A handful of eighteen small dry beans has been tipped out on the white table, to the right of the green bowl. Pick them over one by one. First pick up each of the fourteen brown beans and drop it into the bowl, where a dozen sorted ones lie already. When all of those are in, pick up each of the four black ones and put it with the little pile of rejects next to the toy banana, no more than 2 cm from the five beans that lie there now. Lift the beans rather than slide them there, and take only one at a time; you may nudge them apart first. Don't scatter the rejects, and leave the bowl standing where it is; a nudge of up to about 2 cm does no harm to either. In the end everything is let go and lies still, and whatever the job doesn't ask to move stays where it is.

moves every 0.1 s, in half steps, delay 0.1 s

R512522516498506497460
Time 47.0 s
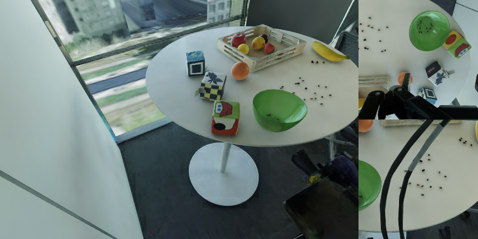C547 R584530348469594514416480450088e651456229

R528544532495510492460
R540564548494514490460
R550576560492516488460
R551576562494514487460
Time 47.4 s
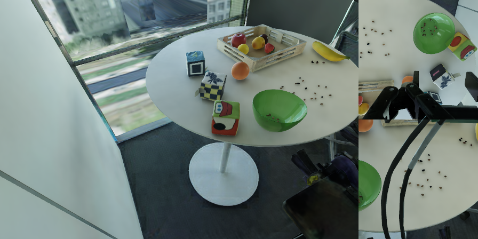C547 R586536350472595513414481453062e649454232

R550576563494514487470
R550574563494514487479
R549568562495512489488
R548566564495512489500
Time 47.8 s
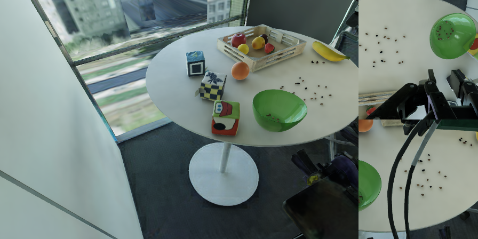C547 R592547357478597510410484460027e643449242

R549566566495512489500
R546566565495512489500
R547568567494512487500
R547572567494512487500
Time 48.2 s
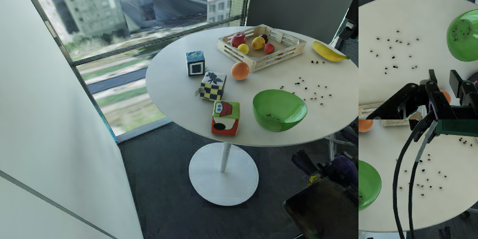C547 R598558364482598508407486466026e638446253

R546570565494512487500
R546574565494514487500
R546576565496514486500
R544574562496514486500
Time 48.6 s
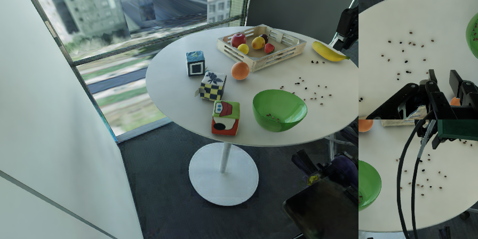C547 R604569371488599506405490471026e634445266

R543576560494514487500
R543578560494514487500
R540576560495514489500
R537582555495512489500
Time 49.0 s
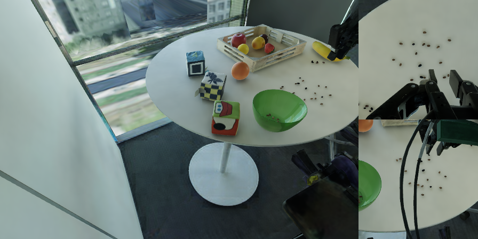C547 R610580377493600503403494477026e629447280

R533580548495512489500
R527574542497512488500
R523562535498510489500
R517552530500508493500
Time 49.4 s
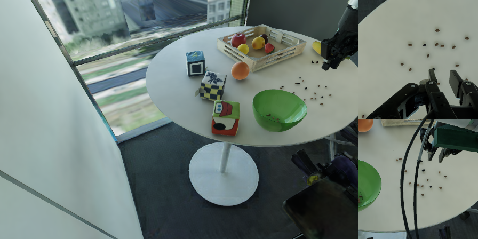C547 R613591382497600500402497482026e626450292

R512540523501504494500
R510532520
R508524516
R507520515
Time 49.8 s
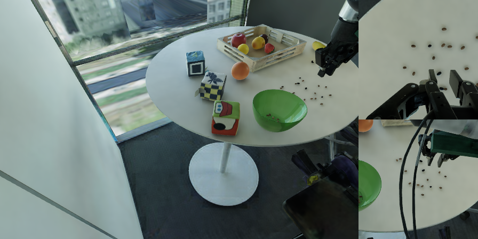C547 R614598383500600499401499483026e623453299

R506518513
R506518513
R503518512
R503514512
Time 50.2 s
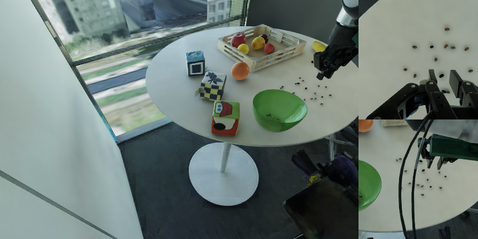C547 R615601383500600499401500483026e623454301

R501508513
R501504513
R500500512
R500498512
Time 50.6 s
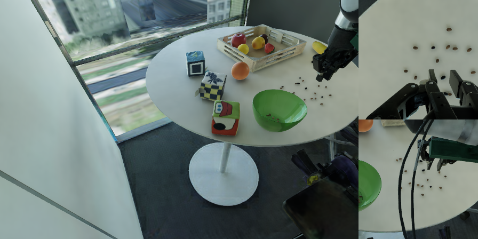C547 R615603383501600499401501483026e622455302

R500498512
R501500509
R502500506
hold
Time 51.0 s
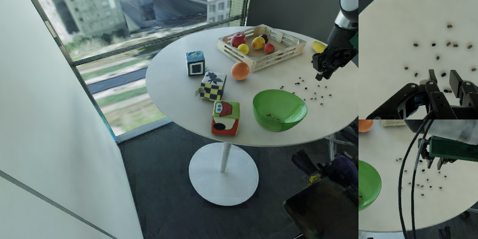C547 R615603385501600500401501484026e622455303

hold
hold
hold
hold
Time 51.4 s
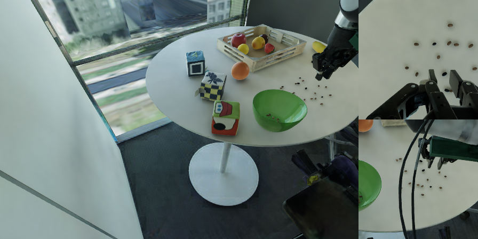C547 R615603385501600500401500484026e622455303

R498506497
R498510494
R499516491
R499520491
R500520488
R500520486
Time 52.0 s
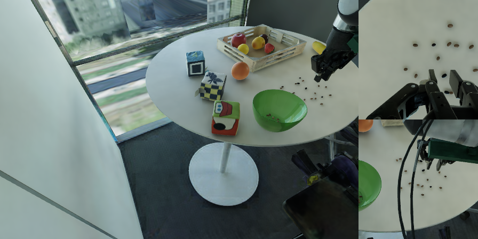C547 R615605385501600500401501484026e622456304

R500520486
R501518483
R501516483
R502518485
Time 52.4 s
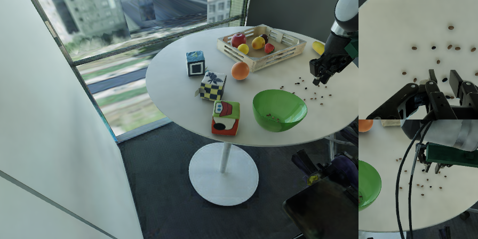C547 R615608384501600500401501485026e621457306

R501518487
R502520489
R501520490
R502520492
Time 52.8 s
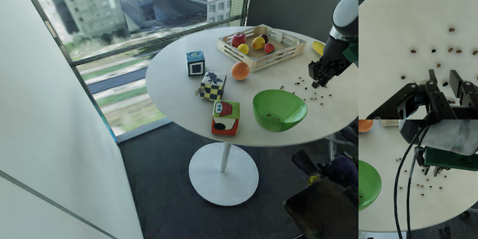C547 R615610383501600500401501485026e621458308

R502520492
R503520493
R503520493
R503516493
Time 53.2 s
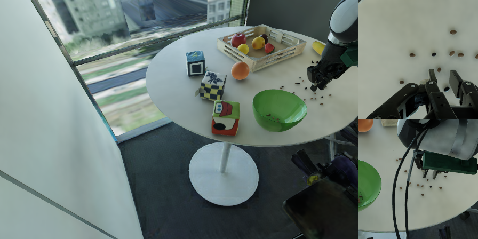C547 R614613383501600500401501486026e620459310

R502514496
R502510496
R503510498
R503510498
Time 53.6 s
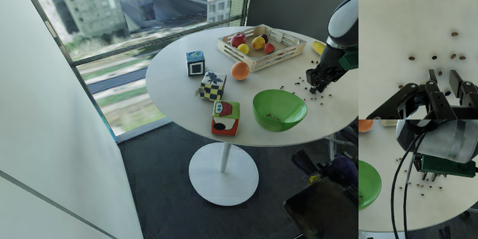C547 R614616382501600500401501486026e620461311

R502510499
R502510499
R502510499
R503510501
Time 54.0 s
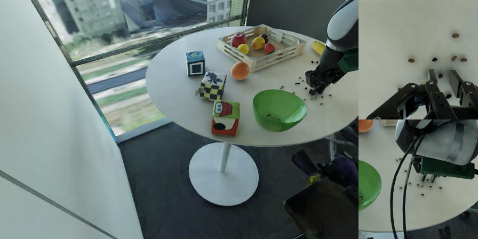C547 R614617382501600500401501487026e620461312

R503510501
R503512501
R500500500500500500500
hold
hold
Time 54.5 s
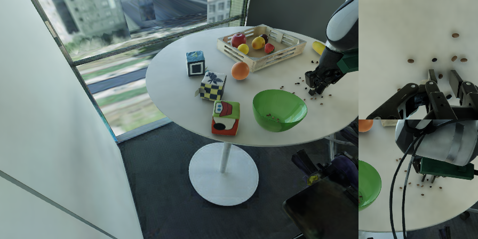C547 R614617382501600500401501487026e620462312

hold
R500498500
hold
R500498500500498500473
R502498499500498500473
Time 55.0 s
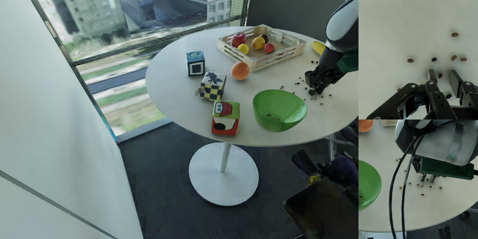C547 R614617382500600500401500488025e620462312

R502498499500498500476
R503498498500498500486
R503498498499498498495
hold
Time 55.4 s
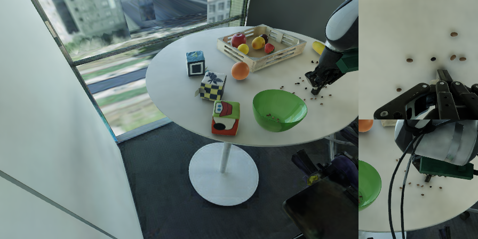C547 R614617383500600500401500488004e620462312

hold
hold
hold
hold
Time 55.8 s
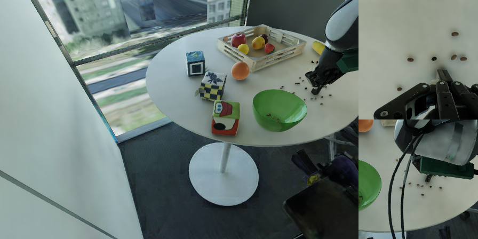C547 R614617383501600500401501487004e619461312

R501478497
R501458497
R489434490498490501496
R478414483498480501496
R449406461500472500496
R429406441500468500496
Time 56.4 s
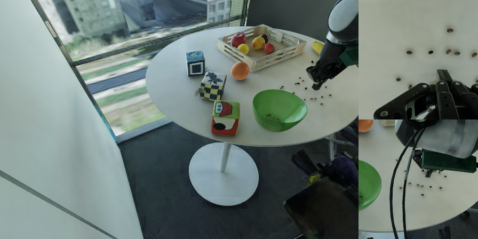C547 R612611383501600500402501482004e620458308

R418420427500470500496
R417434422498472501496
R428448427500476500496
R433456431499478498496
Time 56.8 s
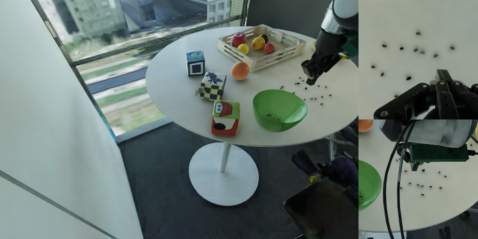C547 R599600376500600500406500466004e620453297

R435462435499480498496
R437464438499482498496
R434466438501482497496
R431470437501482497496
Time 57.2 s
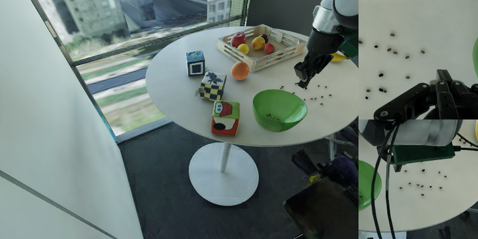C547 R588596368499600500411499455004e620450290

R434472438501484497496
R431482437501484497496
R433492439501482497496
R436500441501484497496
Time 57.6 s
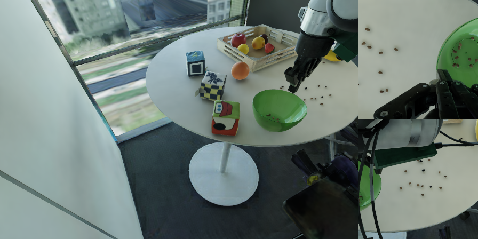C547 R576594360499600499417499444004e618449286

R445524450501484497496
R454546458502484499496
R461562468503484498496
R471572481504480500496
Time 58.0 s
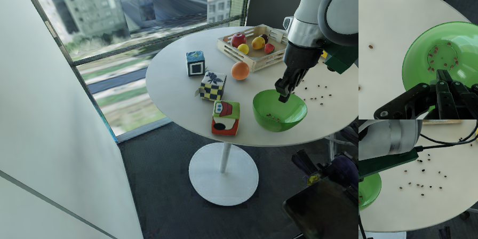C547 R567597352500600498423499436004e616450286

R477576491504474500496
R486558497503480501518
R490540504503488501518
R491514508504494502518
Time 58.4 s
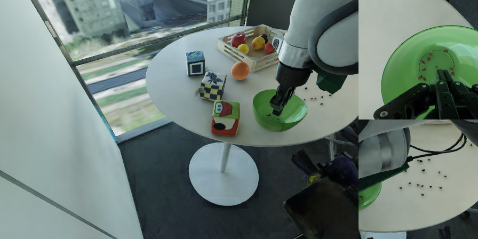C547 R565607349501600498430500428009e611453292

R490498511504496502508
R490464511
R495436510
R506408513
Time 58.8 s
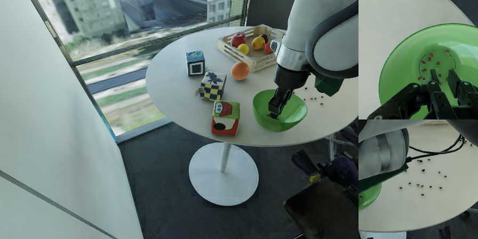C547 R564607350501600499431500427022e610453292

R519386512
R519406507
R517436501
R514468496
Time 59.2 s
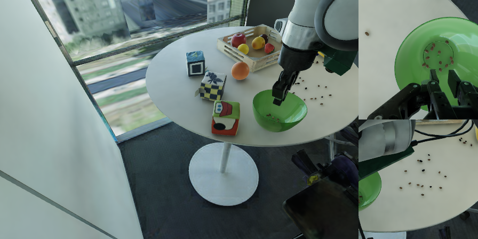C547 R565595353500600500432500427022e615449286

R512488492
R511496491
R511496491
R508494495
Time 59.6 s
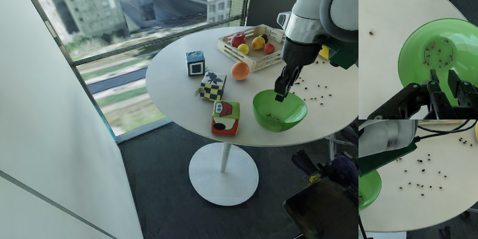C547 R566593353500600500432500427022e617448283

R504494495
R502492496
R501494497
hold
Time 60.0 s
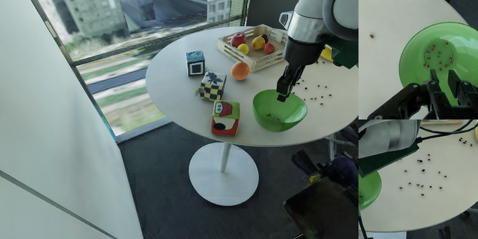C547 R567592352500600500432500427022e618448283

hold
hold
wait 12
R525502517500488500500
R551500532500474500500
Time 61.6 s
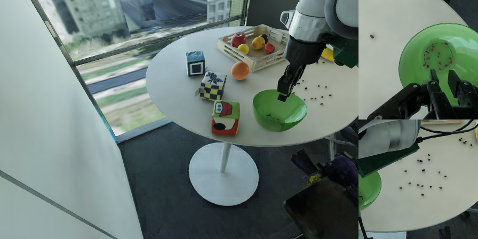C547 R567592352500600500432500426022e618448282

R573502544500468500500
R586504550500464500500
R570506539500472500500
R567512535500470500500
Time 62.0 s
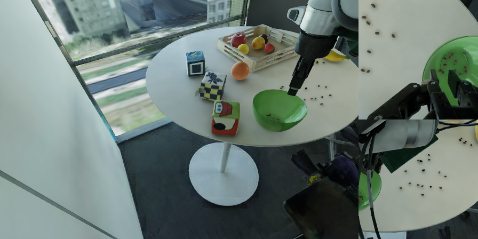C547 R577592358500600500444500417022e620448283

R566520536500468500500
R554522532501472502500
R554536537501472502500
R553548542504468502500
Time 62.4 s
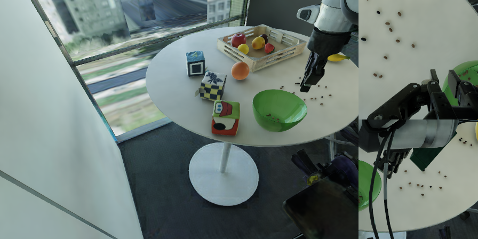C547 R587594362501600498458499409022e621448286

R542548540504472502500
R532560536506474501500
R520564532506474501500
R511566529506476501500
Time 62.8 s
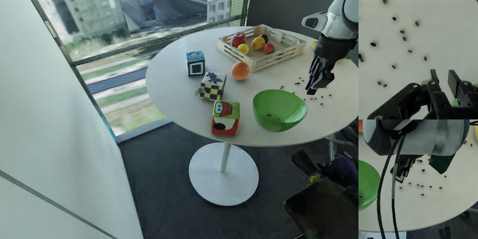C547 R595600365500600498471498404022e621450291

R506556527504480500500
R500548526504488500500
R496540524506492501500
R495534522506496501500
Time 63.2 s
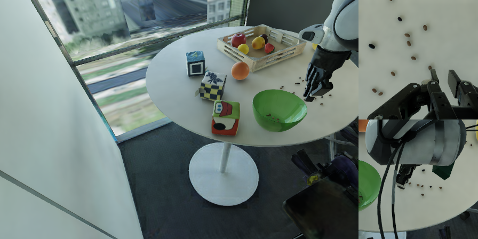C547 R596608366501600498480498402022e619453298

R496530519
R493528519
R493526519
R493526519
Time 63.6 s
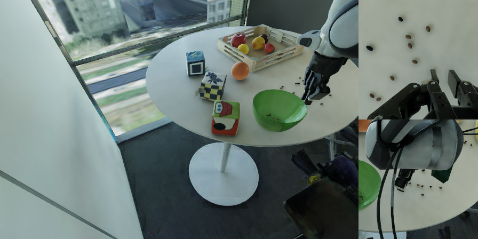C547 R597612366501600498481498402022e617455302

R493524519
R492518517
R492512517
R492508517
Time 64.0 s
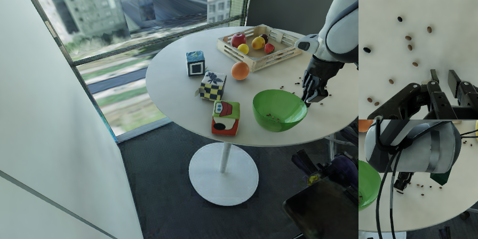C547 R597615366501600498481498402022e617457304

R492504517
R492504517
R494504513
R496504509
